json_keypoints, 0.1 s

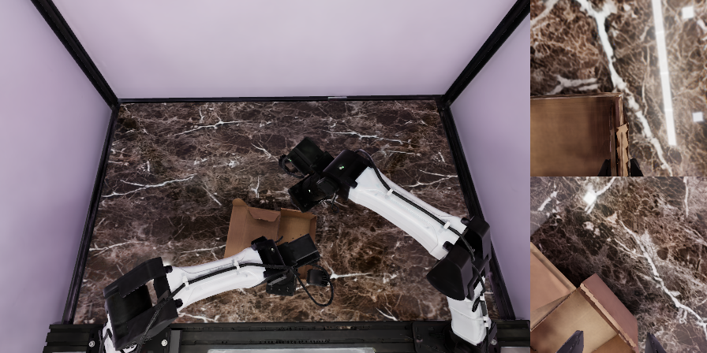R 341 -32 125, 15 24 -96, 60 -79 -10, 44. L 148 3 33, -5 -23 -97, -99 15 1, 8. Camera 40 58 908, 42 0 -91, -1 -100 -1
{"right": {"points": [322.1, -60.5, 240.4, 321.4, -6.6, 128.5, 359.9, -57.1, 122.1]}, "left": {"points": [154.1, 30.6, 149.9, 134.5, 4.8, 33.6, 162.1, 0.7, 33.2]}}

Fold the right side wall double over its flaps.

{"right": {"points": [296.4, -69.0, 240.8, 298.7, -25.7, 124.4, 316.0, -87.7, 119.6]}, "left": {"points": [141.2, 25.7, 152.5, 125.0, -2.0, 36.2, 149.0, -4.9, 36.1]}}
